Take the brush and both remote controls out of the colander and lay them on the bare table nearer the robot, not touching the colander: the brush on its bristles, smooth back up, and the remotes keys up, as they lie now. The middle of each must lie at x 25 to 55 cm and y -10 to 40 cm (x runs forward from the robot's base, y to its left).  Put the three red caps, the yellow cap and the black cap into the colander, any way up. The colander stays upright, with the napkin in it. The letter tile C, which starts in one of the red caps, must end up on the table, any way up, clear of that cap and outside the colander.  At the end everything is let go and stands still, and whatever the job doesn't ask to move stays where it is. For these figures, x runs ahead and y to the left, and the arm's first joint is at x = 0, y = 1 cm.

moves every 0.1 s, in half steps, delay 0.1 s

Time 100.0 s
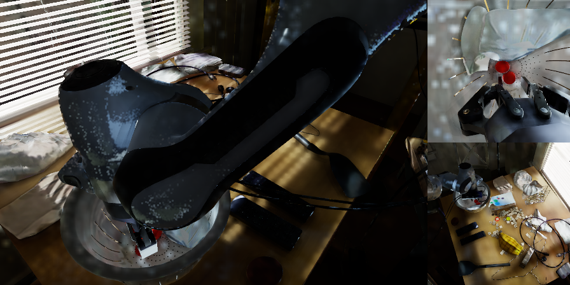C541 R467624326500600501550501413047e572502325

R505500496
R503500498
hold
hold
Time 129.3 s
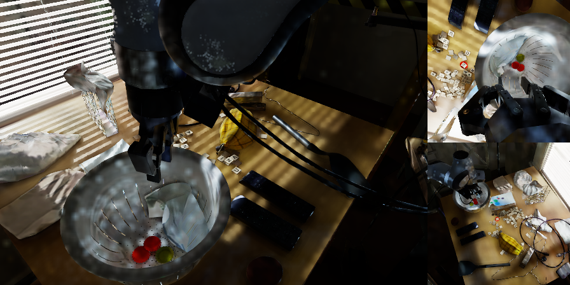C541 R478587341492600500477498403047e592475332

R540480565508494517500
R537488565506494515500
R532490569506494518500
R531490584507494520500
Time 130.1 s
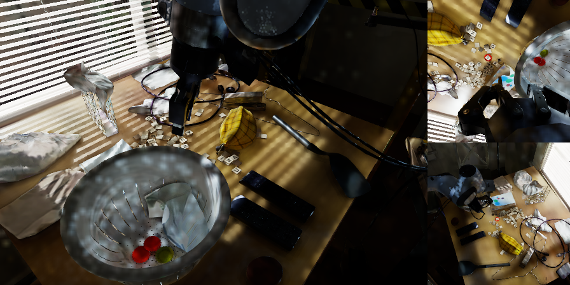C541 R484583365477597503480499402047e602467339

R522514556503496518500
R519532548503496518500
R512546539503494520500
R506562541504494522500
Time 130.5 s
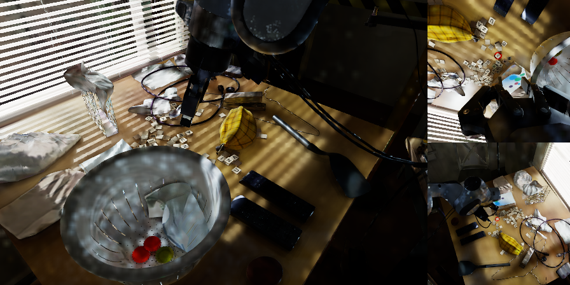C541 R487587375470595504482498402047e602467342

R503582540506494521500
R499594536507496520500
R495600526507496520500
R494574515506496515500
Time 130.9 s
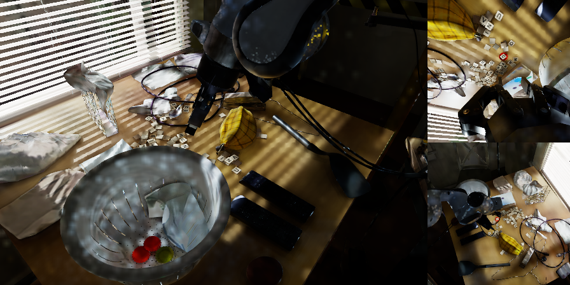C541 R488598380461592503485497401047e598471347

R492566509507498512500
R488556507506498511500
R485550504506498511500
R485544504506498511500
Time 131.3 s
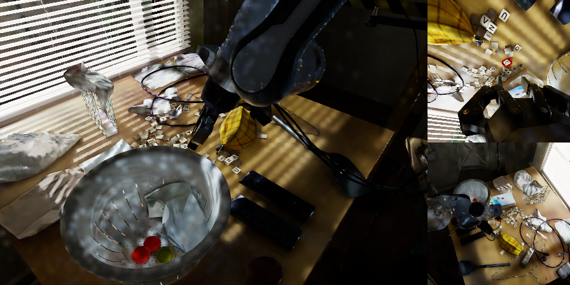C541 R488609381457590504486498401047e593476353

R484540505506498511500
R482532506504500509500
R482526506504500509500
R481522504504500509500
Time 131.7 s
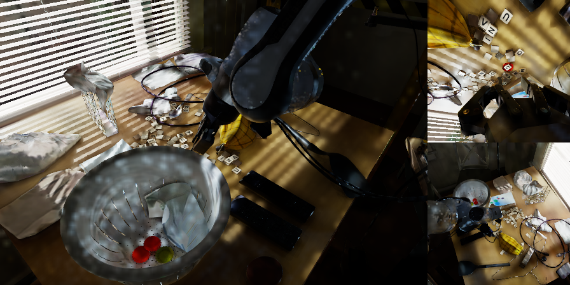C541 R488615382455589504487498401047e590480358

R482518503503500508500
R485514504503500508500
R485514504503500508500
R485514504503500508500
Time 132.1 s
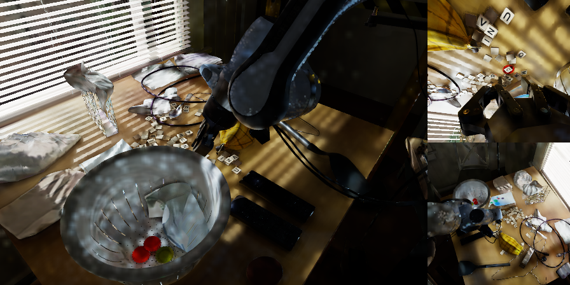C541 R487618381454589504487498401047e588483361

R485510504505498506500
R485506504505498506500
R485500504505498506500
R487498502505498506500
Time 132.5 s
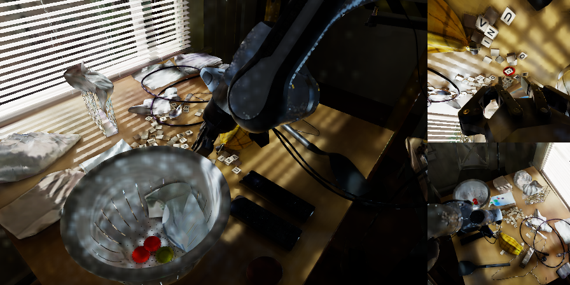C541 R487620382453588504487498401047e588484362

R487496502505500506500
R488498504504500505500
R491500502
R493500500
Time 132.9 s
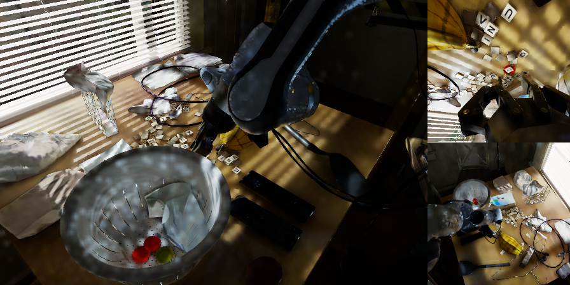C541 R486619382452587505487499401047e588485363

R496500501
hold
hold
hold
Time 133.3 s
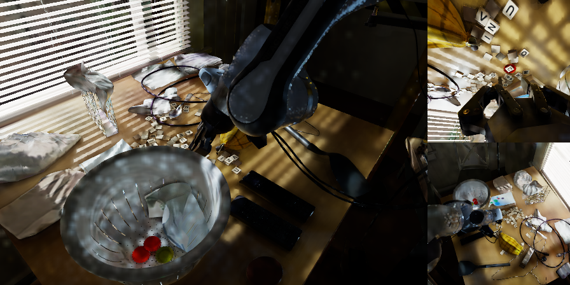C541 R485620382451587505488499401047e587486363

hold
R497514500
R493528498
R489542498
R484550499501502502500
R483550500
R483546500
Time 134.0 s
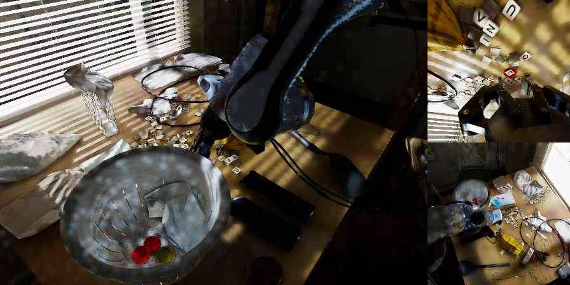C541 R484624382451587506488500401047e585489364

R484534499
R487524500
R490512500
R492506499
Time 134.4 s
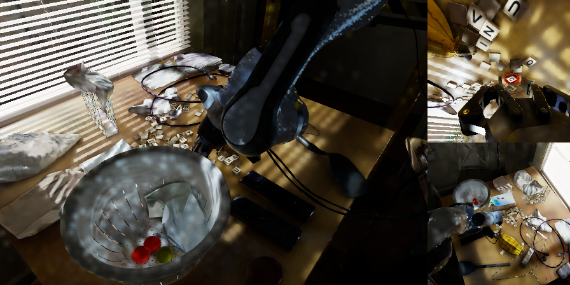C541 R483630382451587506488500401047e582494366

R494502499
hold
hold
hold
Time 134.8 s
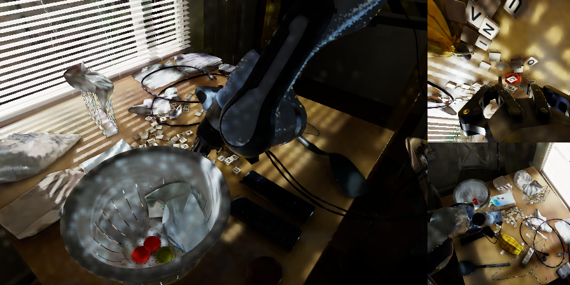C541 R482630382451587506488500401047e581495366

R500500497500500500460
R500500497500500500460
R500500497500500500460
R499500498500500500465
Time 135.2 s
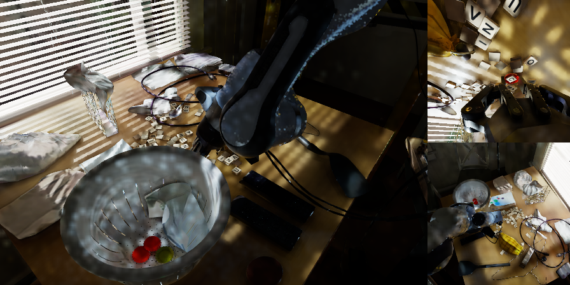C541 R482630382450587506488500401034e581495366

R502500499500500500467
R500500500500500500467
R500500500500500500467
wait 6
R502484499
R502468499
R502450499
R502432499
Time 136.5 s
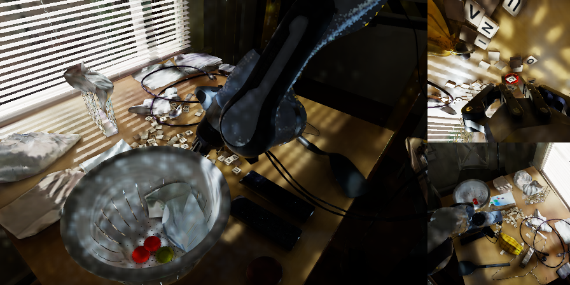C541 R482630382450586506487500401033e582494366

R506442498
R516458498
R525476496498500494490
R528488497498500491490
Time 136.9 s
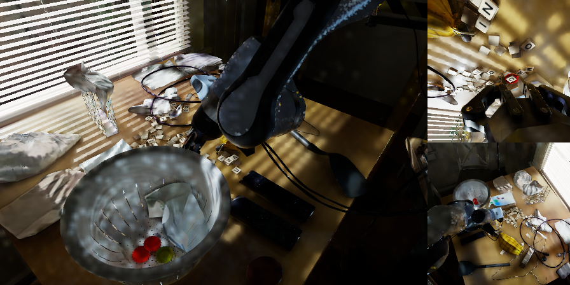C541 R479623382448585507488500401033e583491364

R528492497498500491490
R525492496498500494490
R519488496
R515490496
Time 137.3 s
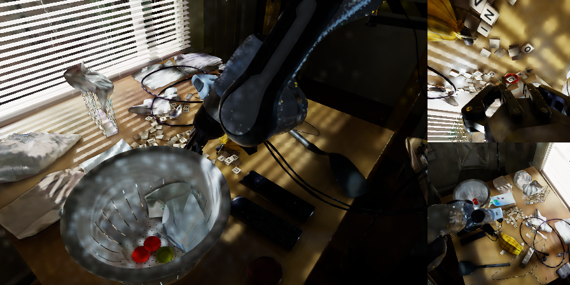C541 R481623382450586507488500401033e584490363

R509494498
R504498499
hold
R497504502
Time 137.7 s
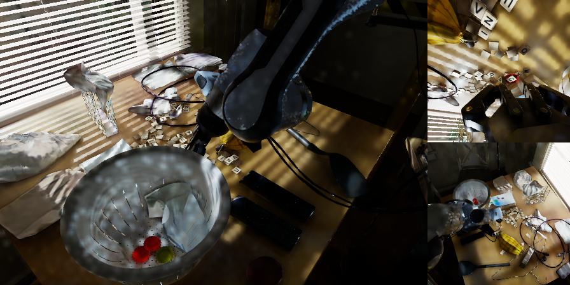C541 R483621382451587506487500401033e585487362

R497504502
R495504504
R495504504
R495504504
R495504504
R495504504
R496504501
R496504501
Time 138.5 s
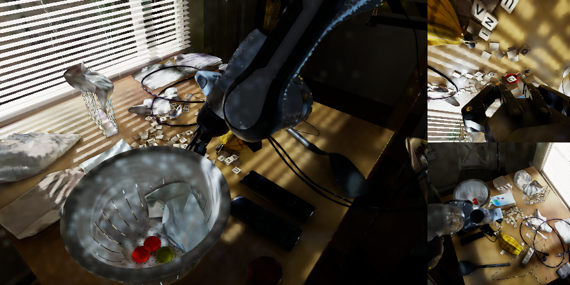C541 R483621382451587506487500401033e585487362

R494504499
R494502499
R494500499
R493500500
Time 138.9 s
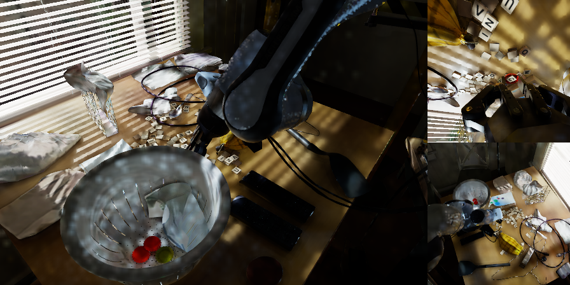C541 R483622382451587506487499401033e585488363

R496500501
hold
hold
hold
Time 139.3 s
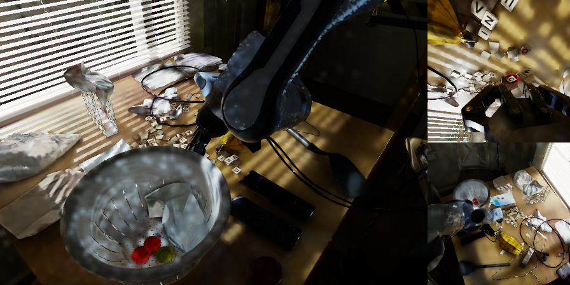C541 R482622382451587506488499401033e585488362

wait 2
R514494502498502491490
R527490502496504485490
R551480504493508470490
R568466501488512461490
R579452495485516454490
R586444490484520452490
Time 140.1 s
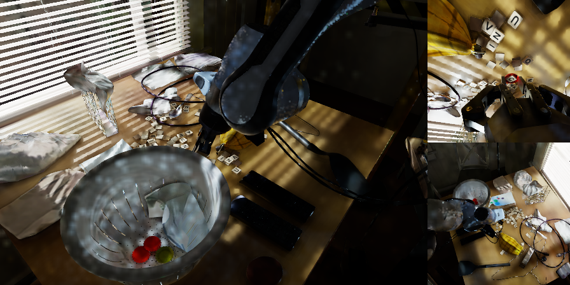C541 R489623384464593504487499401033e585485356

R590450492484520449490
R593460497485522446490
R597468502486522445490
R598472506488522444490
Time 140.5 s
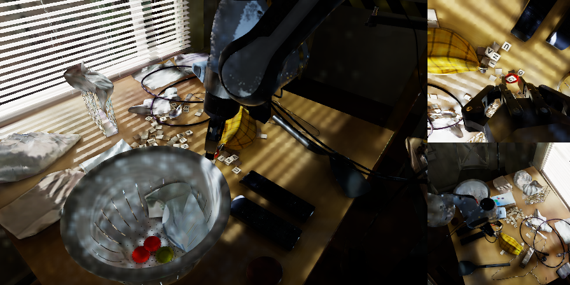C541 R500618383488599497480494402033e588479347

R602478505489520446490
R606482505489520448490
R585486503494516459490
R585496506494518459490
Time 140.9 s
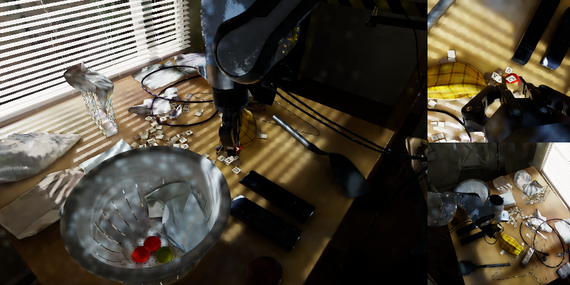C541 R514617384512599489473493404033e589478347

R588504506494518452490
R592514508493518448490
R584518512494518449490
R566518515496516458490
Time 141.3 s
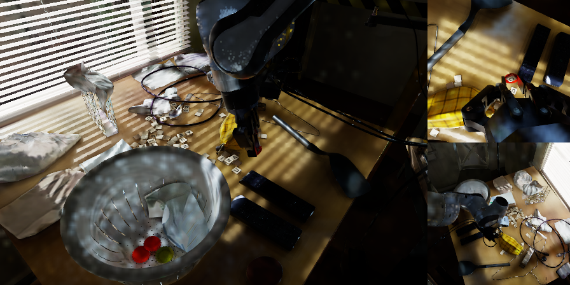C541 R528618383534592481466493406033e586481349

R556514515498514461490
R547508512498514464490
R540502513500512467490
R534500512501512472490
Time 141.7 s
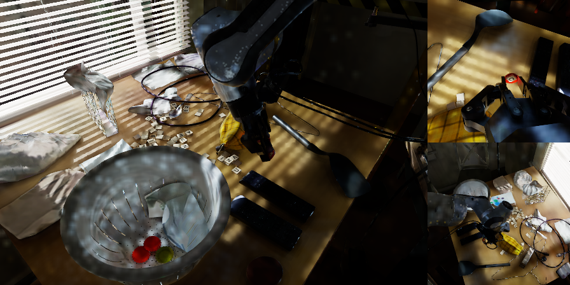C541 R535622384546586476462494408033e582486351

R528496511503510475490
R523494510496512465490
R516494508490514457490
R508496511487514450490
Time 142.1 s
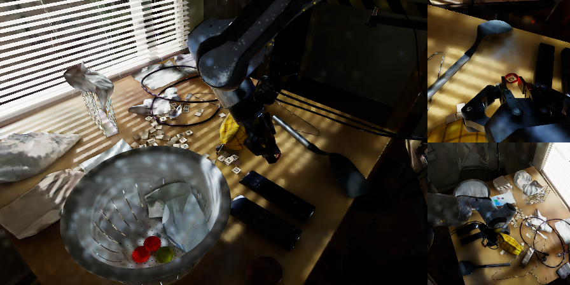C541 R539623383555579471459495409033e579492353

R501506512485514446490
R497510510487514450490
R492512509488512454490
R490506507491512462490
